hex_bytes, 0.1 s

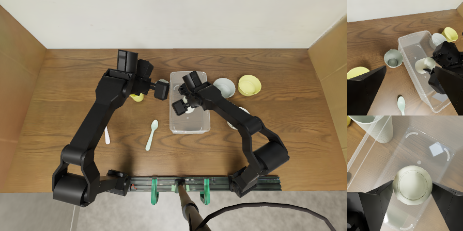R 76 706 309, -17 93 32, 87 -1 48, 58. L -69 563 323, 46 76 47, 86 -25 -45, 86. Camera 788, 0 95 32, 100 0 0

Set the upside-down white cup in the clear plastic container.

80080080080080080074080C7B28327BE7339C0000
